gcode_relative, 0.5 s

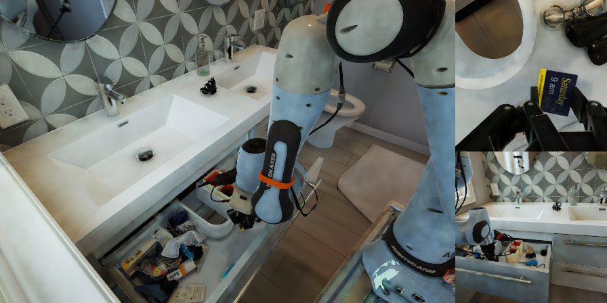R 381 134 -196, 2 1 -100, -36 -93 -1, 40. Camera 69 500 531, 57 -51 -65, -67 -75 0

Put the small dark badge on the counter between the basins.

G91 G1 X-0.1 Y-0.1 Z-0.3 A-0.1 B0.1 C0.0 S0.3
